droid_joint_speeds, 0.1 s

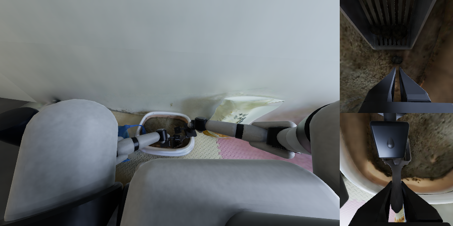R joints -33 37 -68 -103 -24 46 -54, 430 -78 127, 3 8 -100, 99 13 4, 21. L joints -19 29 -61 -90 -22 48 -43, 404 80 31, 3 -10 -99, -99 -12 -2, 9. Torso joints 26. Base. Camera 64 59 753, 69 -1 -72, 0 -100 1

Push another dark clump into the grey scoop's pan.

[-0.01, 0.00, 0.00, 0.00, 0.00, 0.00, -0.01, 1.00, 0.01, -0.15, 0.00, 0.08, -0.03, 0.00, 0.00, 0.91, 0.000, 0.000, 0.000, 0.00]
